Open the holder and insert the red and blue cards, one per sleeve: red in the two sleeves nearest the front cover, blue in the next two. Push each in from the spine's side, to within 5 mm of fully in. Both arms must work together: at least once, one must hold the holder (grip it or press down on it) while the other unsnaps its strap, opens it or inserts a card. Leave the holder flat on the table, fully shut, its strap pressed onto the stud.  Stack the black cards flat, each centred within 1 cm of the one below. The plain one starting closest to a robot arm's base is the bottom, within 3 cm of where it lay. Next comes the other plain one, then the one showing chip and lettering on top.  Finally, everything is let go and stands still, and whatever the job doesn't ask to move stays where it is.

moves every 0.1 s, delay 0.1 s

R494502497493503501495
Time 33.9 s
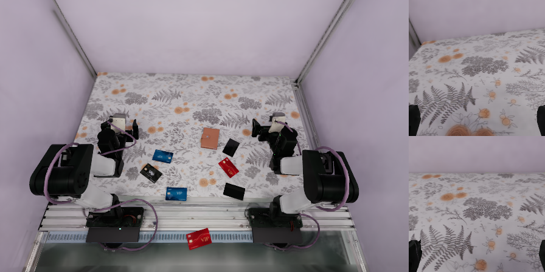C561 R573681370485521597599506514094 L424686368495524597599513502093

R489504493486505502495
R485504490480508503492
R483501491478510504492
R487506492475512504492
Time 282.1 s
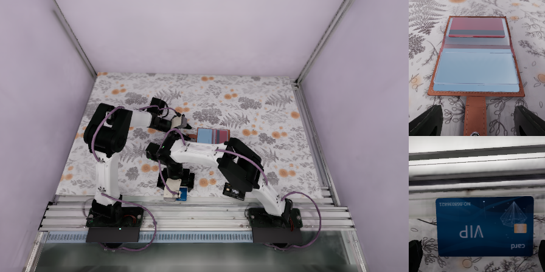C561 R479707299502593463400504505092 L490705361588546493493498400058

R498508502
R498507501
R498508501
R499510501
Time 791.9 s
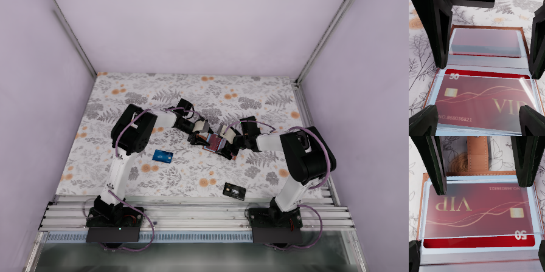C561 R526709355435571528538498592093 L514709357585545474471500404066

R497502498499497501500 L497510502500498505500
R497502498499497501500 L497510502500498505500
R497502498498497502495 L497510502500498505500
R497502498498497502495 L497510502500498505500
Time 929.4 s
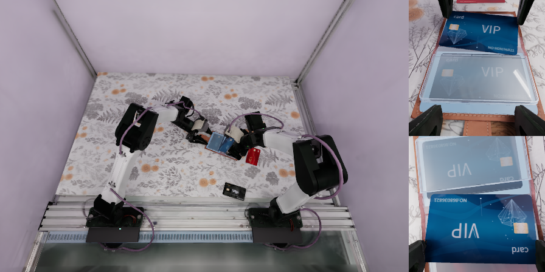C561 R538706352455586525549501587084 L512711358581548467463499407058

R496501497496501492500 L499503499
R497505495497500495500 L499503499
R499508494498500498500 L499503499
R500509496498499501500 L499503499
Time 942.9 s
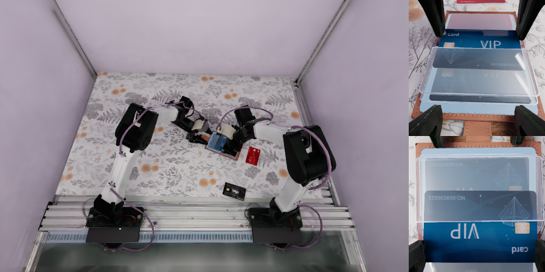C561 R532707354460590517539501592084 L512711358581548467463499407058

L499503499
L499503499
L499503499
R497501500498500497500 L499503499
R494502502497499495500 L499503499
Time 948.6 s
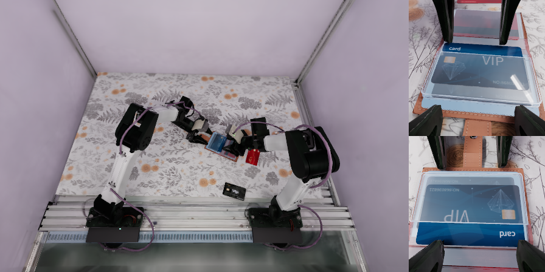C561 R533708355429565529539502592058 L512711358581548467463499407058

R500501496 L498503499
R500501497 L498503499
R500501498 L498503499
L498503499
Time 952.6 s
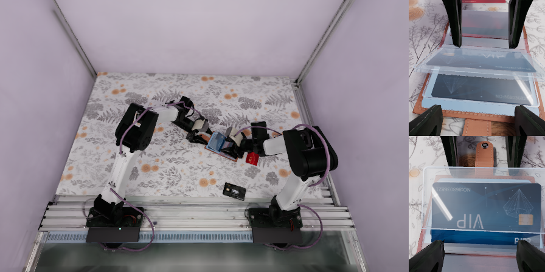C561 R531709353424558529538504593058 L512711358581548467464498407058

R506473504499500494500 L498461500
R505478508502501495500 L498461500
R504487508502501496500 L499461501501500496500
R504491508502502497500 L500461502501500495500
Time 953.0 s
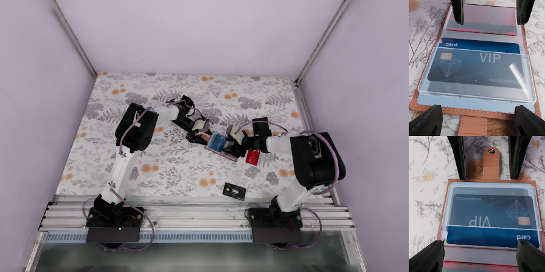C561 R532704351426562525536506593058 L511711358578552467463495407058

R503489511504502497500 L500462503501500494500
R502487513506502498500 L500462503501500494500
R502487513506501499500 L501462504502500494500
R501488510505501499500 L503464506504500493500
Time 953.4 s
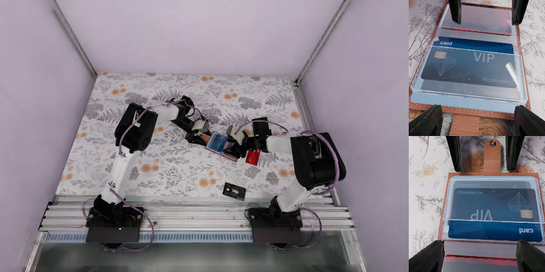C561 R532704351427564525537507593058 L510710356577553465464492407058

R500493506503500500500 L505469507505501492500
R500498502 L505478506504501493500
L503491503501501495500
R499502499 L501501500499500497500
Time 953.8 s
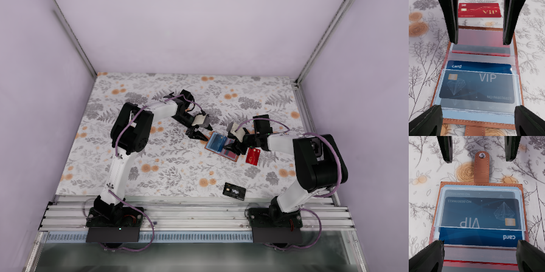C561 R533701353428563528538503593058 L512701358579551467463498407058

L499504500
L499505500
L498506500
L498507500
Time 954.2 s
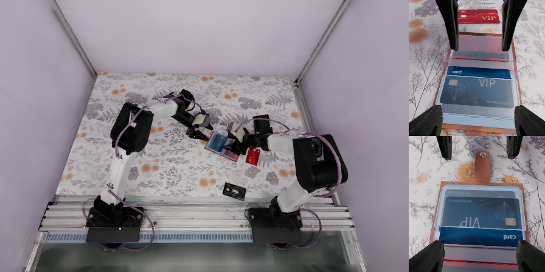C561 R533701353428563528538503593058 L512700358580549466462498407058

L498507500
L499506499
L499505500
L500504499
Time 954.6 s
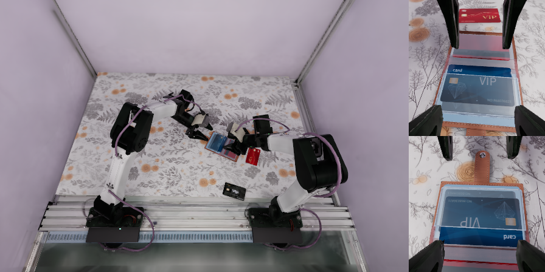C561 R533701353428563528538503593058 L512701358581549467463499407058

L500503499
L500503499
L500503499
L500503500
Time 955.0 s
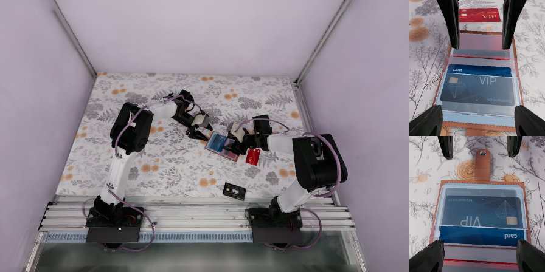C561 R533702353428564527538503593058 L512701358581549467463499407058

L500503500
R498498501497508499522 L493505504499502500500
R496497502494515498522 L486506508498504499500
R496496504492522496514 L480508512498506498500
R496495503491526495500 L476507512498507497500
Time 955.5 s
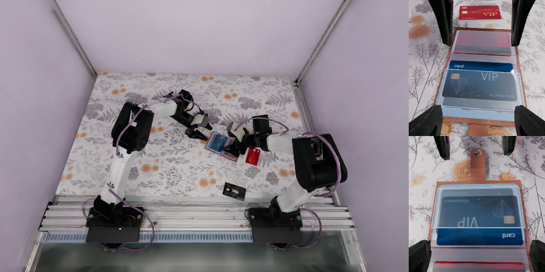C561 R532702354430565529543506590079 L510702360580549466462499408058

R498495503491528495500 L482503503498507497500
R501498503489530494500 L490498495498506498500
R503500503489532494500 L498495490498505498500
R503500503488532494500 L501493492499504498500
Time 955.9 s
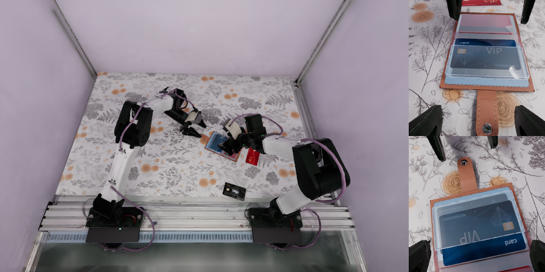C561 R529700355440570538561511578079 L504705364580548463459498409058

R503498505489532494500 L503494495500503498500
R503494507490533494500 L503494496
R503493508490533493500 L503496497
R504496505490533493500 L502499498
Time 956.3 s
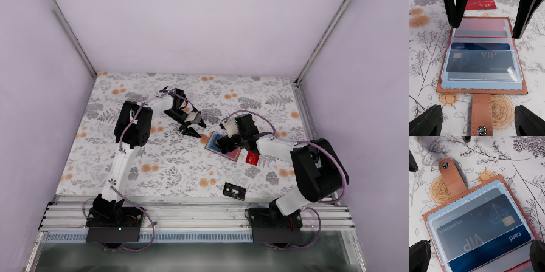C561 R527700356453577543579516559079 L504704363580547462457499410058

R506499504489532493500 L501500498
R508504501488532492500 L501501499
R508507500487532491500 L501502499
R508506499487532491500 L501502499
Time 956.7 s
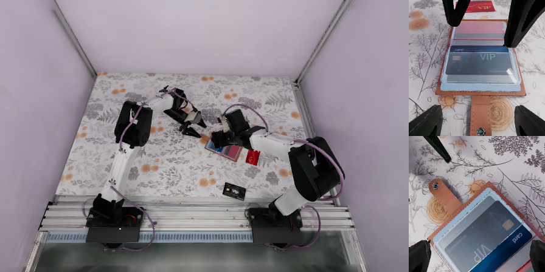C561 R525698358467583546592518535079 L504703363580546461457499410058

R508505498488532491500
R509505497488532490500
R510505496488532490500
R510505496488532489500
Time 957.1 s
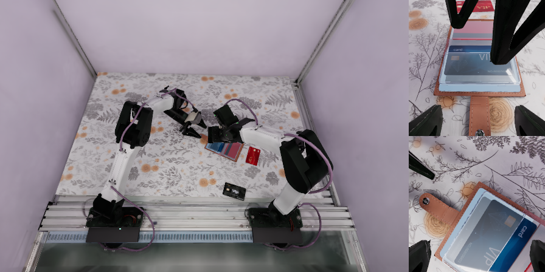C561 R523699360481589542598517508079 L504703363580546461456498410058

R511504495488532489500
R511504494488531489500
R511504492488531489500
R512504491488530488500
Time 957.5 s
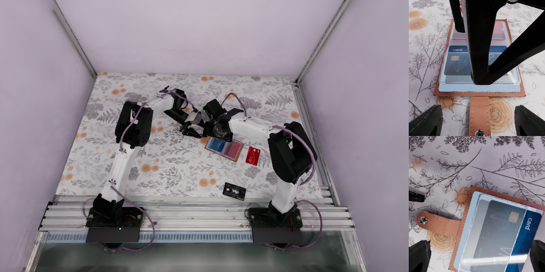C561 R521699362495594535597512480079 L504703363580546461456498410058

R514504490491523489500
R515503488494515489500
R517501487497508490500
R515499490498505491500
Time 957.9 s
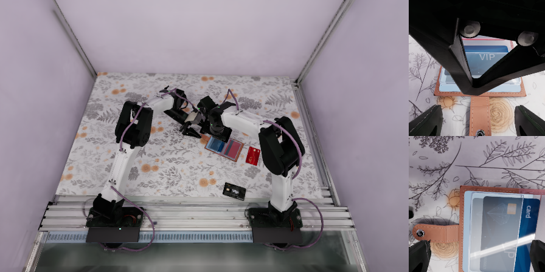C561 R521700362504597526592507461079 L504703363580546461456499410058

R512498494500503492500
R511498495500502492500
R508498497501501494500
R506498498501500495500
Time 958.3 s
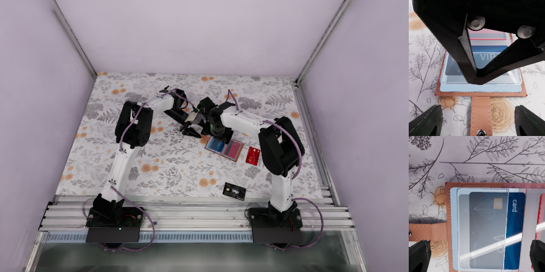C561 R523700360509597524591502458079 L504703363580546461456499410058

R504499500
R502499501
hold
hold
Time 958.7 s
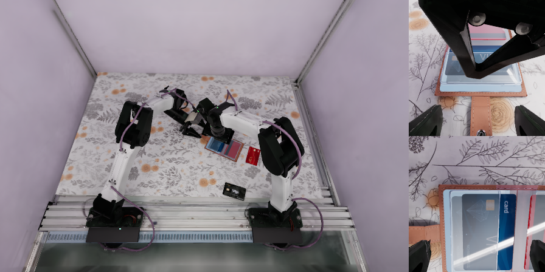C561 R524700360512596525591499458079 L504703363580546461456499410058

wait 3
R499508499
R499514498
R499515497
R500519496
R501521495
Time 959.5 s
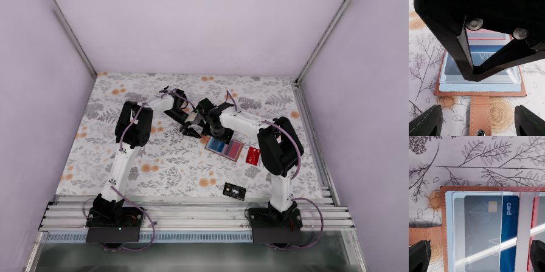C561 R524701360512596526591500458079 L504704363580546461456499410058

R501521496
R501519497499501501500
R500515497
R500511497
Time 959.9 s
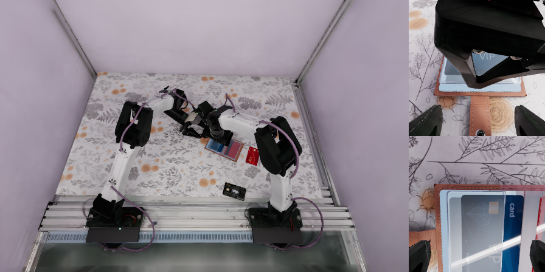C561 R524704360512596525591499458079 L504704363580546461456499410058

R501511497
R501512496
R501514496
R502515495
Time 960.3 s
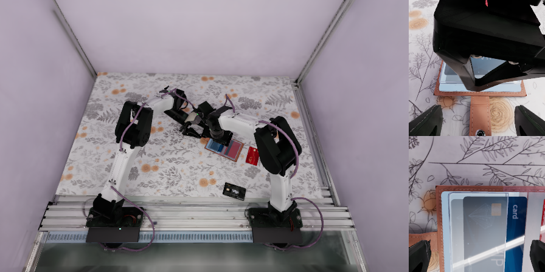C561 R524705360512596526591500458079 L504704363580546461456499410058

R502517495
R502517495
R501515496
R501512496
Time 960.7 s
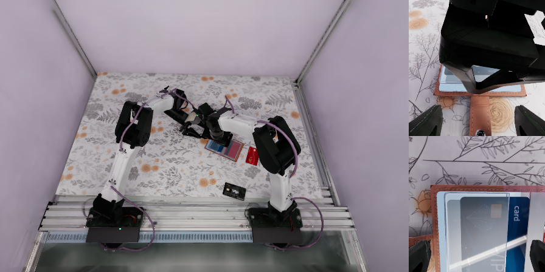C561 R524707360512596526591500458079 L504704363580546461456499410058

R501510496
R501509496
R501509495
R502509495
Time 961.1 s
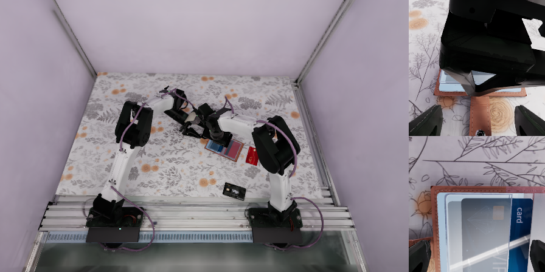C561 R524708360512596526591500458079 L504704363580546461456499410058

R502508495
R500505497
R498502499
R498501500
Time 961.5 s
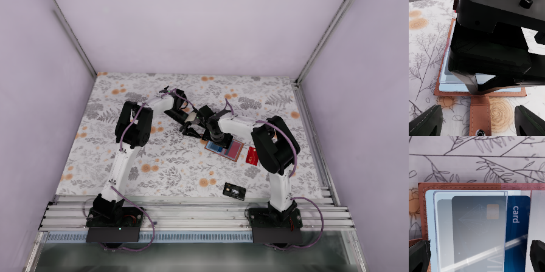C561 R524710359513596525591499458079 L504704363580546461456499410058

hold
hold
hold
hold
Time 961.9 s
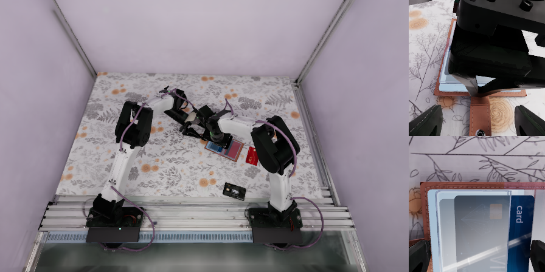C561 R524710359512596525591500458079 L504704363580546461456499410058

hold
R500499500500500499495
R499499500500500500495
R499499500500500500492
R499499500500500499492
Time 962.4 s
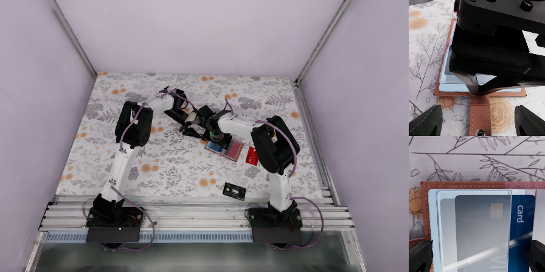C561 R524710359512596525591500458075 L504704363580546461456499410058

R499499501500500499492
R499499501500500499492
R500499501500500499492
R500499501500500499495
